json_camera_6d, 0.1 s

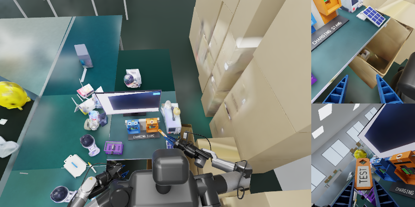R 77 242 1197, -85 -46 25, 35 -14 92, 30. L -218 476 1201, 64 -11 76, 64 62 -45, 45. Camera 1450, 0 -55 -83
{"right": {"position": [0.077, 0.242, 1.197], "rotation": [0.390, -0.875, -0.285, 0.353, -0.143, 0.924], "gripper": 0.030}, "left": {"position": [-0.218, 0.476, 1.201], "rotation": [0.427, -0.774, -0.469, 0.641, 0.624, -0.447], "gripper": 0.045}}

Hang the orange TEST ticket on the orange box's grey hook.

{"right": {"position": [0.078, 0.231, 1.225], "rotation": [0.613, -0.780, -0.123, 0.310, 0.095, 0.946], "gripper": 0.026}, "left": {"position": [-0.263, 0.523, 1.188], "rotation": [0.365, -0.842, -0.397, 0.764, 0.514, -0.390], "gripper": 0.045}}
